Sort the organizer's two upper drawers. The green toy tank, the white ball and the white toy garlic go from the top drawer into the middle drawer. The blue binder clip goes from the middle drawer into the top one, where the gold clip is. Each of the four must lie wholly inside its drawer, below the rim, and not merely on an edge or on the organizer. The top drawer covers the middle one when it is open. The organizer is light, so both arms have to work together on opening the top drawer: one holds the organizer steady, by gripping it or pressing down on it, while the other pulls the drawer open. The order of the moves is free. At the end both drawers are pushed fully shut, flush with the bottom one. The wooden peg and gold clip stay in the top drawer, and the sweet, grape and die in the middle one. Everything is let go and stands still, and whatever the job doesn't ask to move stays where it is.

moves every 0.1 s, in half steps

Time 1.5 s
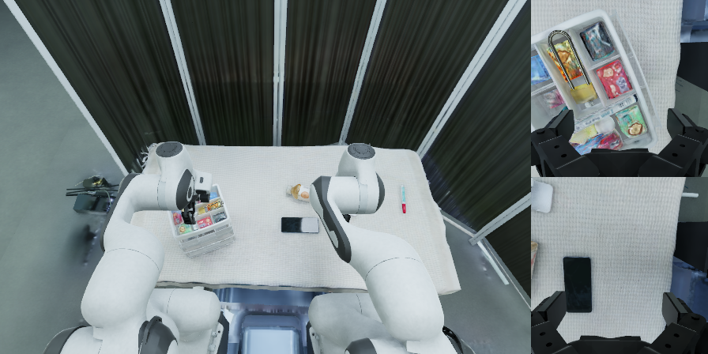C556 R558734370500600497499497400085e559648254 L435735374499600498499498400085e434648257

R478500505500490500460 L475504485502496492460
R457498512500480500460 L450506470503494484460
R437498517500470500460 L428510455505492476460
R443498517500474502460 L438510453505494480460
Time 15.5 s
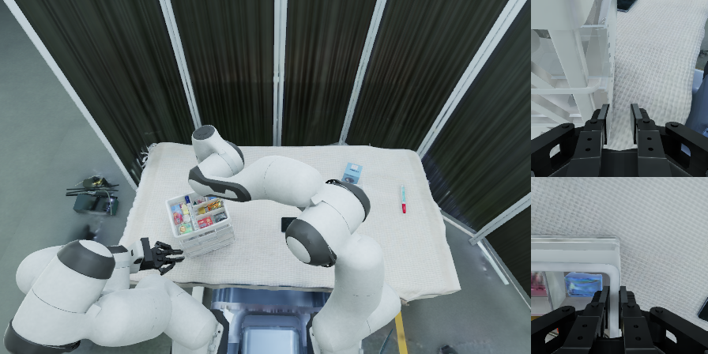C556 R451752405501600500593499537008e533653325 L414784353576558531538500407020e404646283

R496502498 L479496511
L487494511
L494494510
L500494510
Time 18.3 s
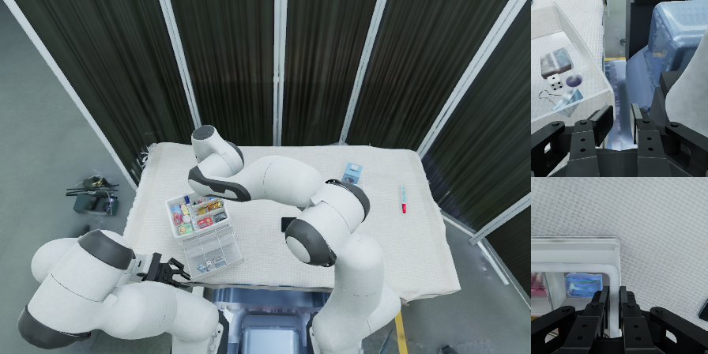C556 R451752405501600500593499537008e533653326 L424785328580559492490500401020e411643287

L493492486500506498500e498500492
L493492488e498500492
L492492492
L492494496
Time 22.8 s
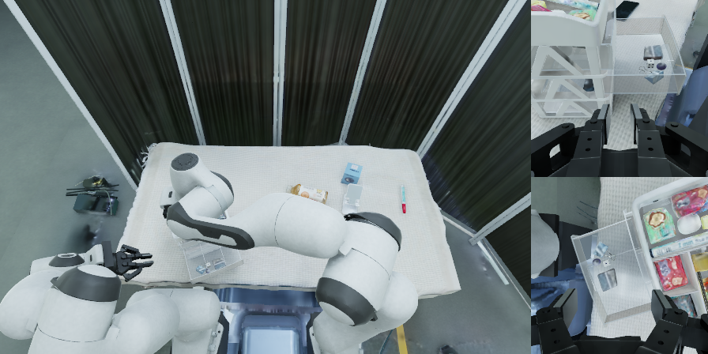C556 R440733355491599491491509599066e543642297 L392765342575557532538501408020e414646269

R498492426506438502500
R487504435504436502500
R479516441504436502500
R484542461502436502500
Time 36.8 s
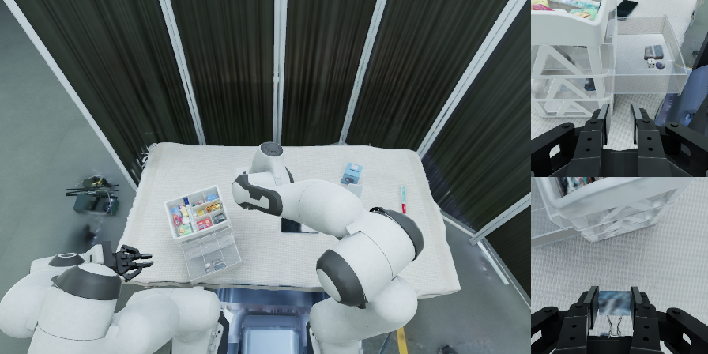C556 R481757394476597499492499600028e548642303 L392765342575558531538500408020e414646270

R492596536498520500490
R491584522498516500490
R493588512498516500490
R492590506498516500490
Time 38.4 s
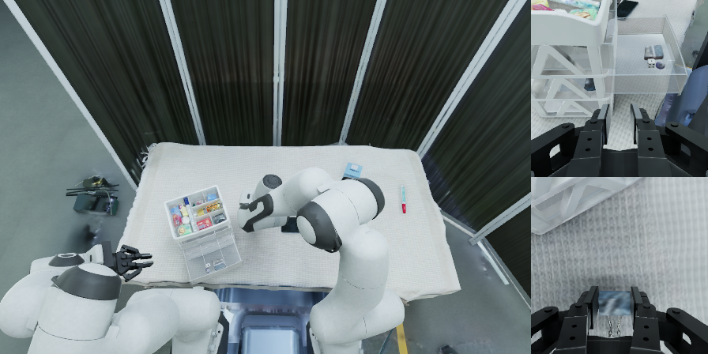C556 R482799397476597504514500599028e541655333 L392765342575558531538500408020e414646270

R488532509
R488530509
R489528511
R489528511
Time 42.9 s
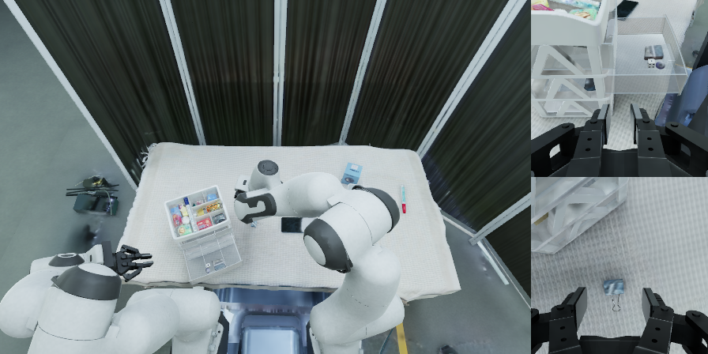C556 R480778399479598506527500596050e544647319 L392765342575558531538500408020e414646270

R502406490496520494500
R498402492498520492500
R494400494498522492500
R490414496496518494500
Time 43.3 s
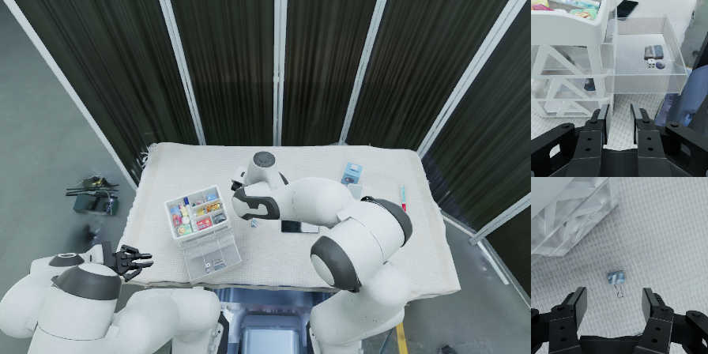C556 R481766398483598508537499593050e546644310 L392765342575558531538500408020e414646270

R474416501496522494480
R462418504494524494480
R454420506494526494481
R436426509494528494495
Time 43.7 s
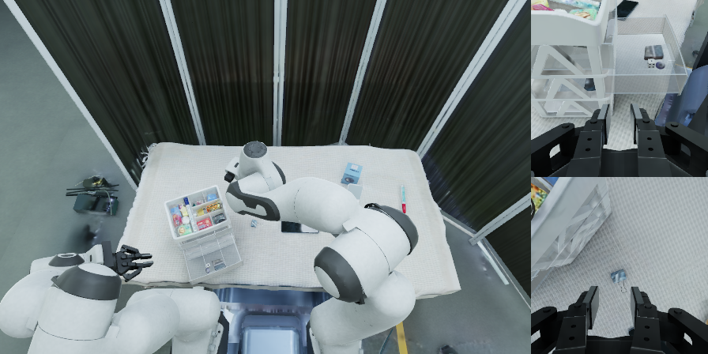C556 R478754398487599509549499587030e547642304 L392765342575558531538500408020e414646270

R424432510492530494500
R418440510492530494500
R410446512490530494500
R407452517490532494500
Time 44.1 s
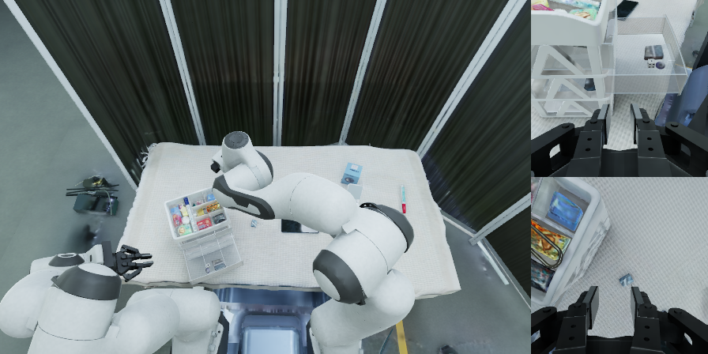C556 R469741399492599510565498576030e546643305 L392765342575558531538500408020e414646270

R411460520488530495500
R411462522488530497500 L528504505498498500500
R411462522488530497500 L557510509498494500500
R409458520488530497500 L585514514500492500500
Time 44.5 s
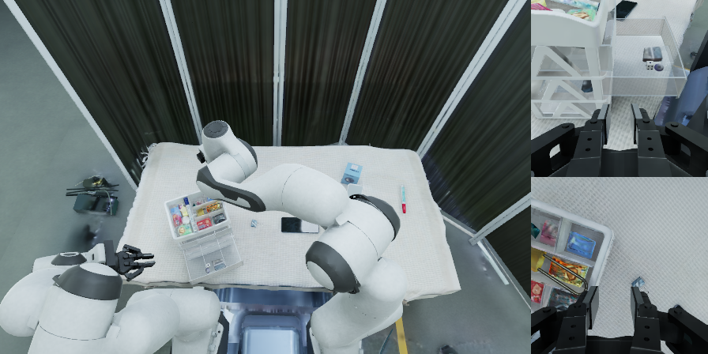C556 R458734400496600508577498564030e542645311 L395766342576558530538497408020e415645270

R409474518486532495500 L593518519504490502500
R411492518486534495500 L591516526508490502500
R431536515486532497500 L563504527510490502500
R451568514488526497500 L537494524510490502500
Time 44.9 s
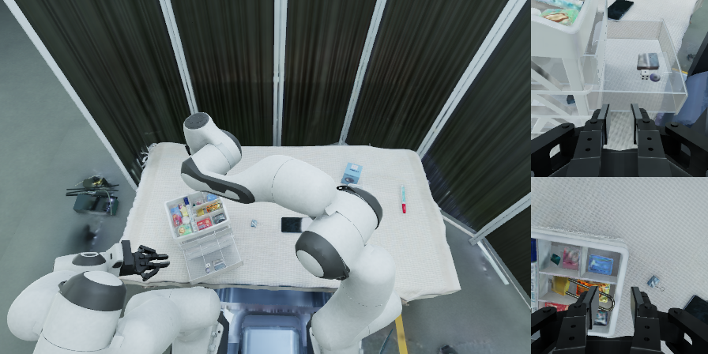C556 R449733401499600504587499549030e537649318 L406770343576558529538495408020e417646267

R471584511488520497500 L517488519510490502500
R480578509492512498500 L509488518510490504500
R480564509496506500500 L507490516508492504500
R482548507 L509492514508492504500e519506471
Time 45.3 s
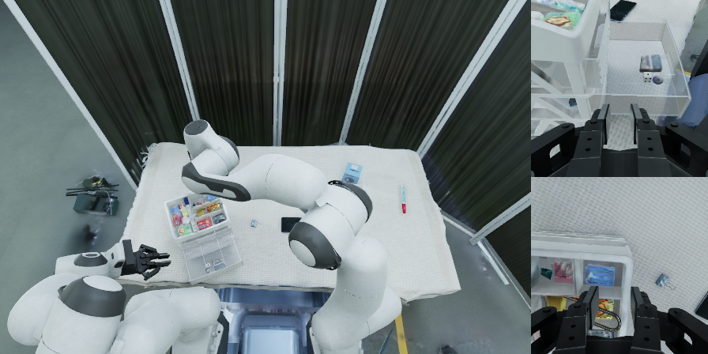C556 R448743402500600500590500543030e534652324 L406770344576558530539496408020e417646265

R484540503 L511492513508494502500
R486530501 L508492510506494502500
R488528501 L506494506
R488526503 L502496504
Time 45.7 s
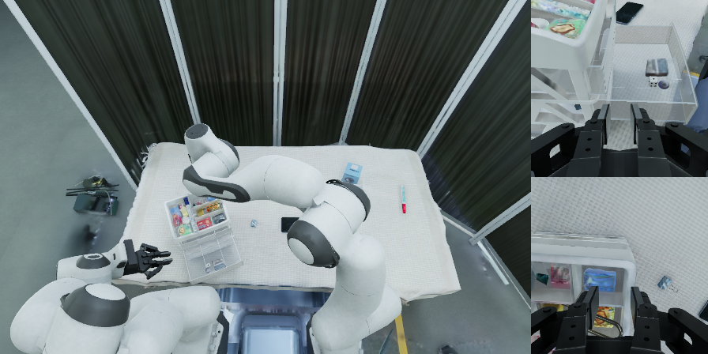C556 R447747402500600500591500542030e534653325 L408768345574558535542500409020e420647261

R488528503
R488530503
R486532503 L498504498
R486528503 L498504496
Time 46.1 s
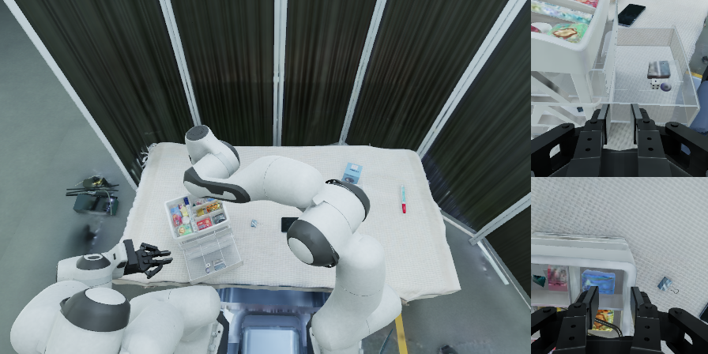C556 R447749402500600500591500542030e534653325 L408768346574558536543501410020e420648260

R486528503 L498504496
R486528503 L498504496e497494518
R486528503 L498504496e497494518
R486528501 L498504496
R486526501 L498506496
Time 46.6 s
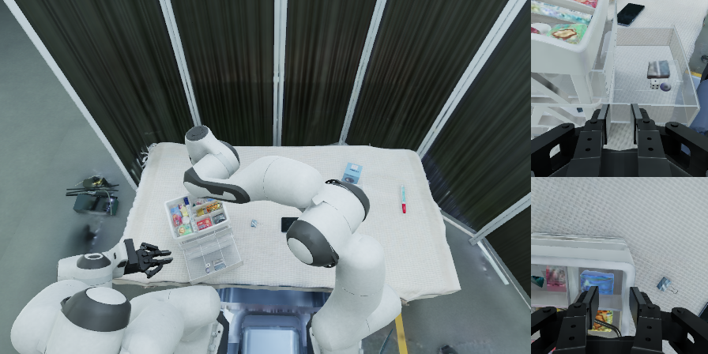C556 R448749403501600501591499542030e533653325 L408768346574558535542501409020e420648260

R486526501 L496506496
R484524501 L496506496
R484520499 L498506494
R486514499 L498504496
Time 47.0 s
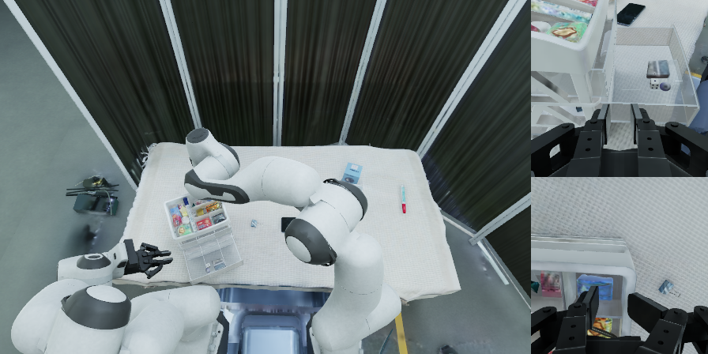C556 R447753403500600500591499543030e533654326 L408768346574558535543500410020e420647261

R490500496 L498502496
R494488496
R496484498
R500486500 L496498500
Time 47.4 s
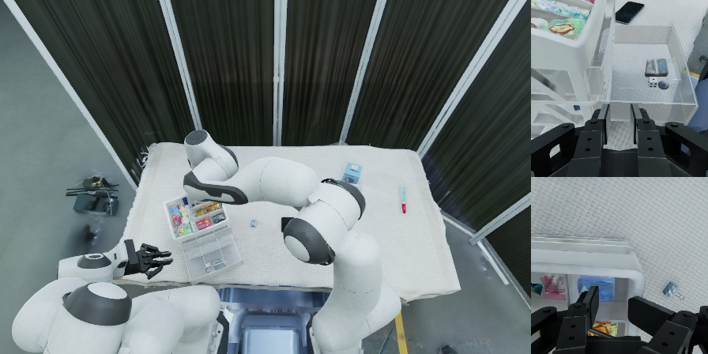C556 R445754402500600501590500543030e532655327 L408769345574558534543499410020e420647262

R504488502 L496498500
R506490500
R508492500
R508494498
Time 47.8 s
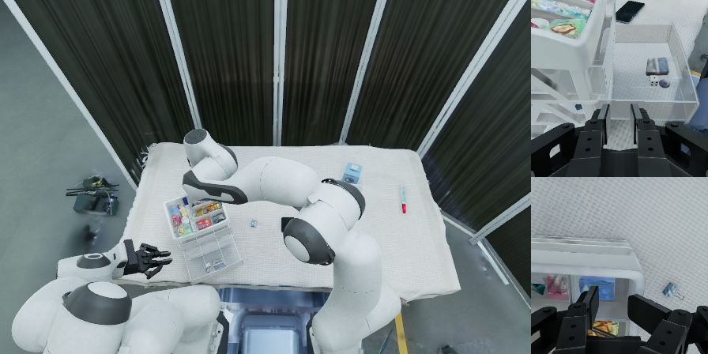C556 R445752403500600501590500543030e532655327 L407769345573559534543500409020e420647262

R508496498
R506498498
R506500498
R506500498
R506500498
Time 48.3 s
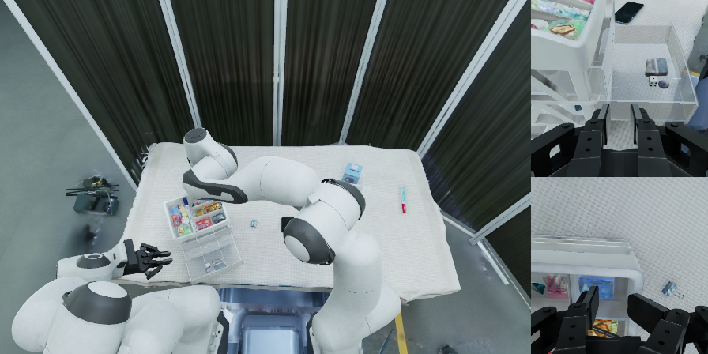C556 R445752403500600500590500543030e532655327 L407769345574558534542500409020e420647262

R506500498
R504500498
hold
hold
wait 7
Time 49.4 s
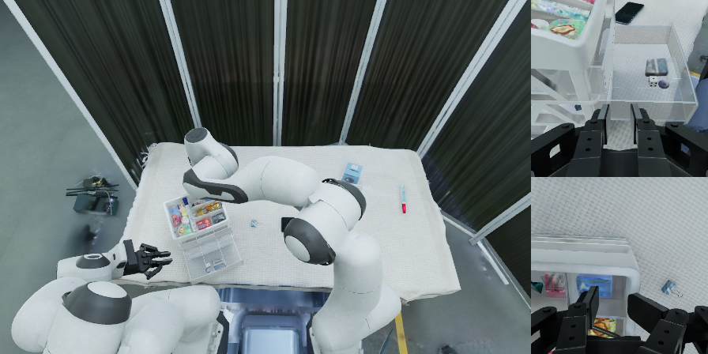C556 R446752403500600500591500542030e532654327 L407769345574558535543500409020e420647262

hold
hold
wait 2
R498484500 L499494514500504500500
R498470500 L495488528500508498500
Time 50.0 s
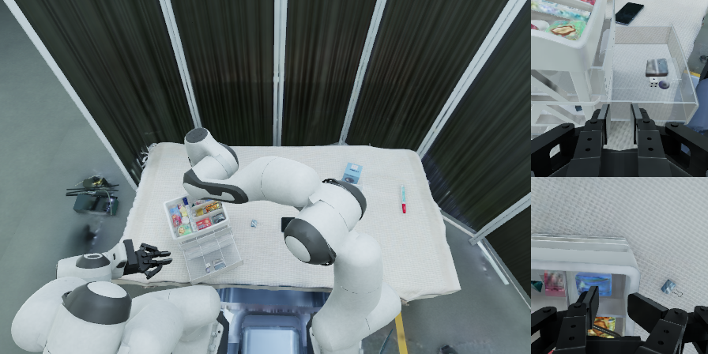C556 R446752403500600500591500543030e532654326 L407768346574558534542500409020e420647263

R504462502 L502490534500508498500
R508460504498502500500 L506496532498508500500
R518470509498506500500 L507502520498506500500
R525482513498508500500 L504504508
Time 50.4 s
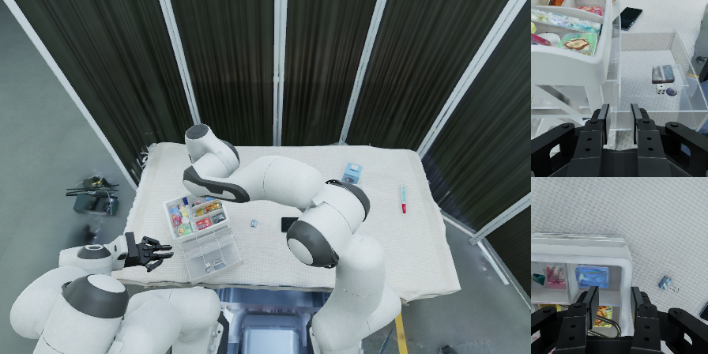C556 R448747403500600500591500541030e534653325 L408767350576557532538500408020e417646266

R521500513 L500504502
R514510507
R506514504
R498514502
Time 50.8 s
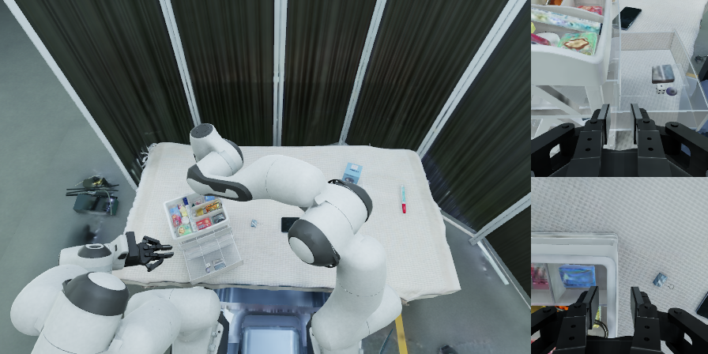C556 R451749403501600499592499539030e535652325 L408767351576557531538500408020e417646267

R492514504
R490514508
R491516510
R489510513
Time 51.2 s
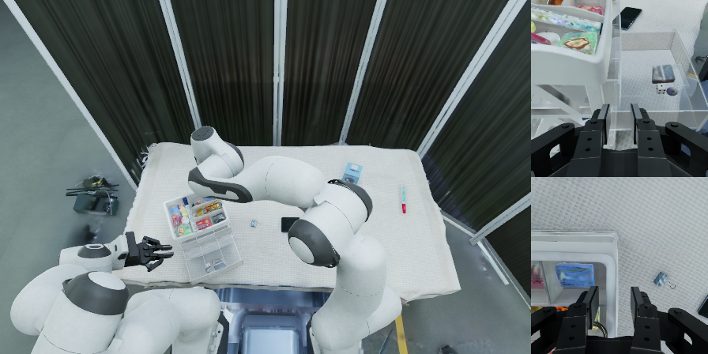C556 R451751402501600498592500540030e535652325 L408767351576557531538500408020e417646267

R489506513
R489506513 Le506496508
R489506513 Le506496508
R489506513
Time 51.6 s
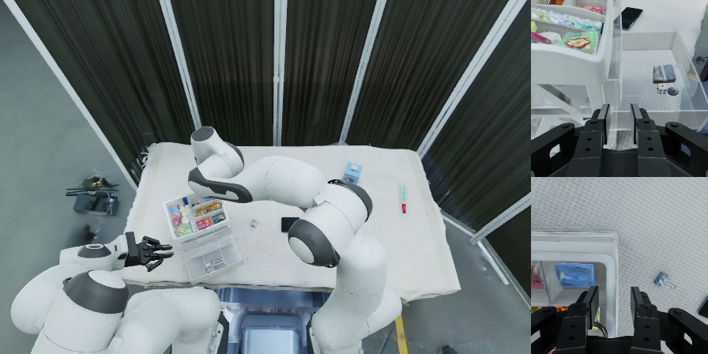C556 R451752402501600499592500540030e535653325 L408767351576557532539500408020e417646268

R489506513
R491506512
R492504510
R492502506
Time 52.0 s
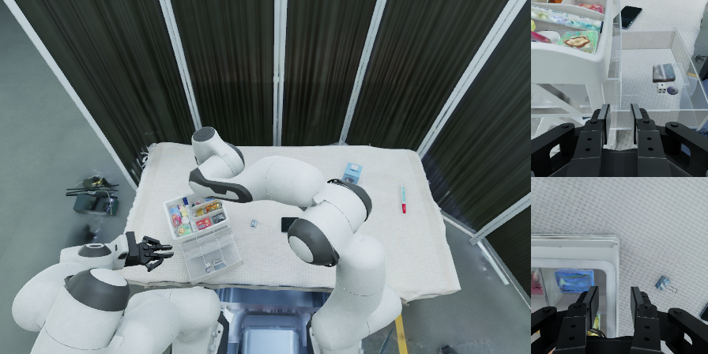C556 R451752403500600499592500539030e534653326 L408767351576557531538500408020e417645268

R494498504
R494494502
R494494502
R494494502
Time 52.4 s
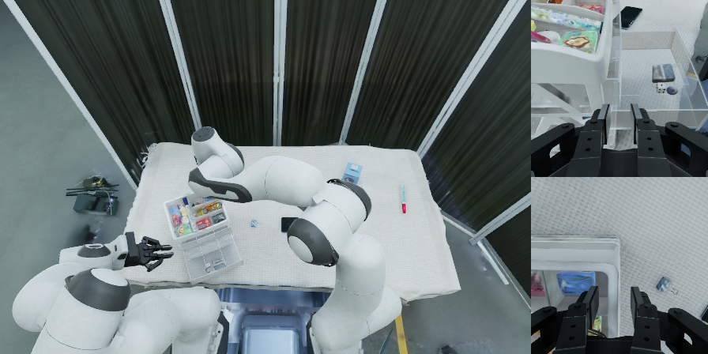C556 R450752404499600500592501539030e534653326 L408767351576557531538500408020e417645268

R498498502
hold
hold
hold
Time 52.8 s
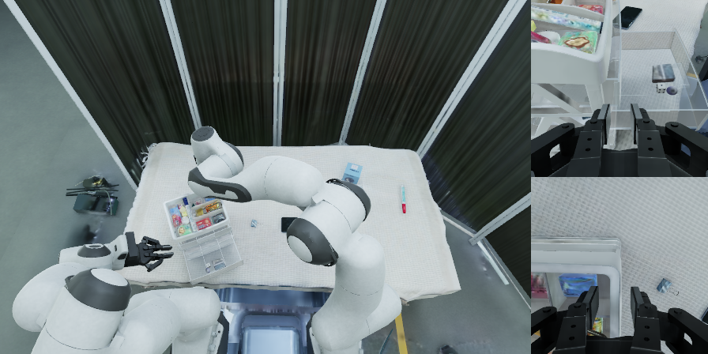C556 R450752404499600500592501539030e534653326 L408767351576557531538500408020e417645268

hold
hold
hold
hold
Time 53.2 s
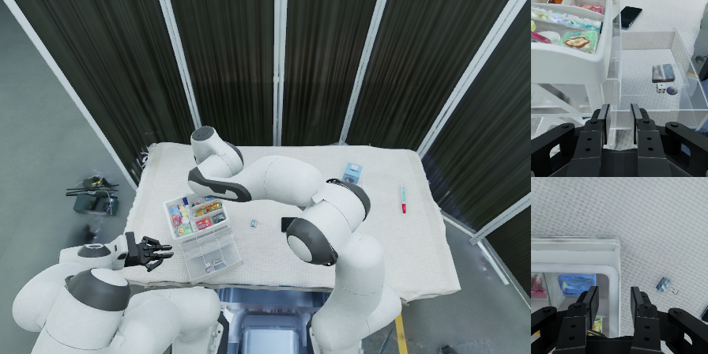C556 R450752404500600499592500539030e534653326 L408767351576557531538500408020e417645268

hold
hold
R500500498502500500470 L510502504
R500498498502500500470 L518502507
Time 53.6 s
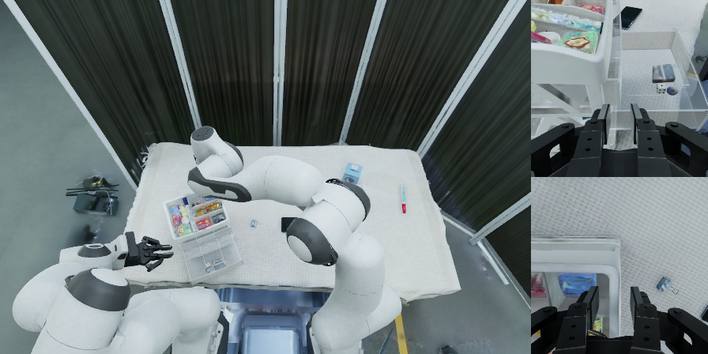C556 R450752404500600499592500539029e534653326 L408767351576557531538500408020e417645268

R500500500502500500471 L518502507
R500500500502500500485 L522504507
R500500500502500500492 L522504507
R500500500502500500492 L518504507
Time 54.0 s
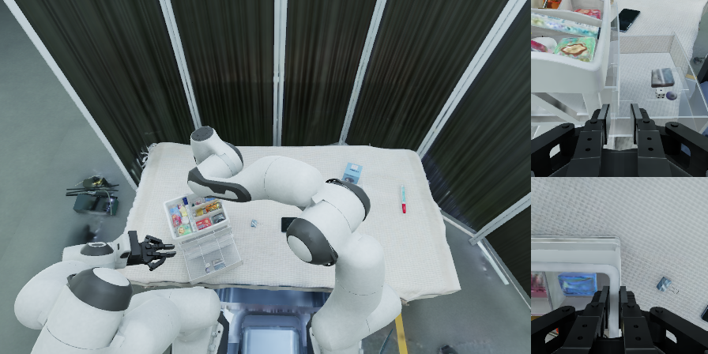C556 R450752404500600499592500539008e534653326 L411767351577557530537499407020e417645269

R500500500502500500492 L516504507
L516504509
L517504511
L519504513
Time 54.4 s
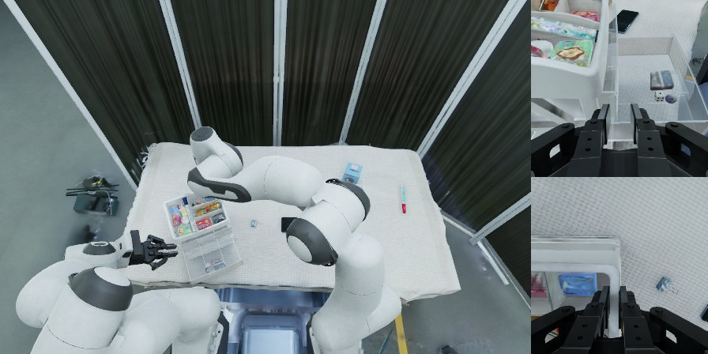C556 R450752404500600500592500539008e534653326 L412767352577556530537499407020e418645269

L517502511500496504500
L512502509500496504500
L508500510500494504500
L506498510502494502500
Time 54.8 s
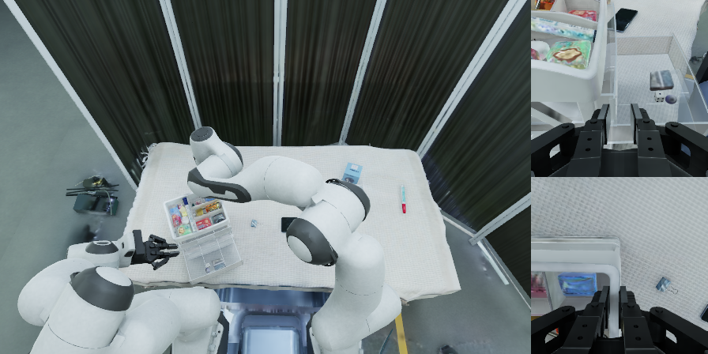C556 R450752404500600500592500539008e534653326 L413768352577557529536499407020e418645269

L506498508502494502500e505506478
L506498508502494502500
L506496508
L506494506
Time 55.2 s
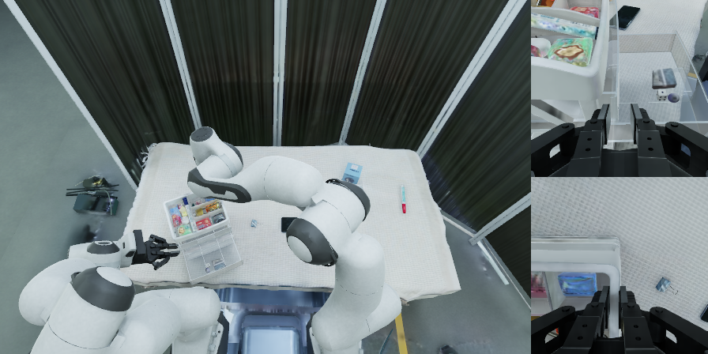C556 R450752404500600500592500539008e534653326 L413768352576558530537500407020e418645269

L506492506
L506492504
L508492502
L508492502
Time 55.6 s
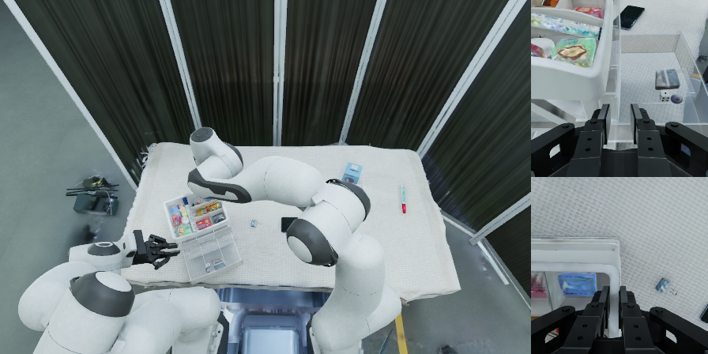C556 R450752404500600501592500539008e534653326 L413768353575558532539500408020e418645267

L506494502
L506494500
L506496500
L506496498
L504498498
L504498498
L504498498
L504498498
L504498498
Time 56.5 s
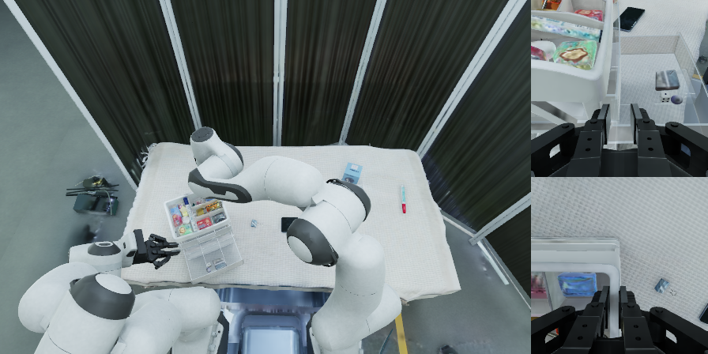C556 R450752404500600501592499539008e534653326 L414768353575558532539501408020e419646266

hold
R498500496
R498500496
R498500496
R498500496 L506500492
R498500496 L511500483
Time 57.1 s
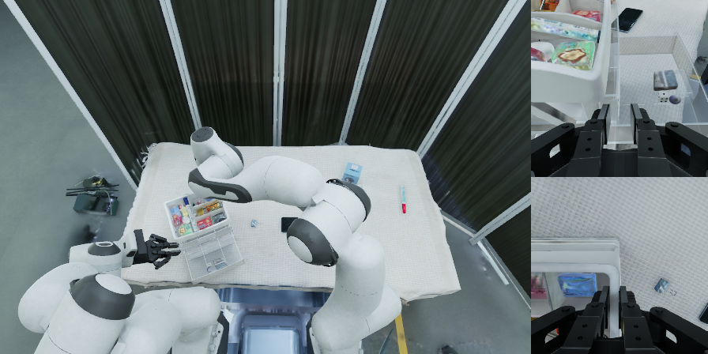C556 R450752404500600501592499539008e534653326 L414767353575558531538500408020e419646266

R498500496 L518500467500508500500
R498500496 L524500453500516500500
R498500496 L529500437500526500500
R498500496 L533500428502534500500
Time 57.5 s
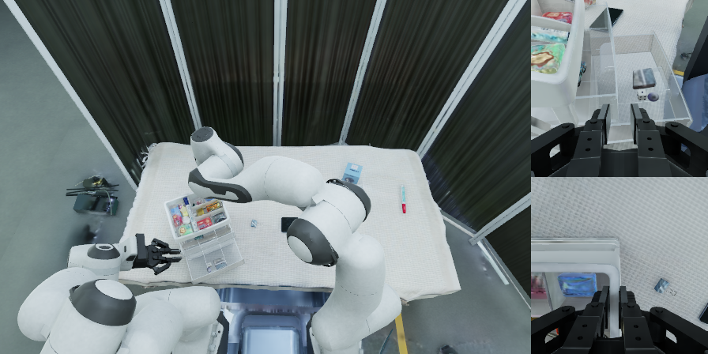C556 R450752404500600501592499539008e534653326 L417767345578558522528498404020e420646263

R498500496 L534500424502538500500
R498500496 L533500428506538500500
R498500496 L523502445506530500500
R498500496 L520502455508524500500
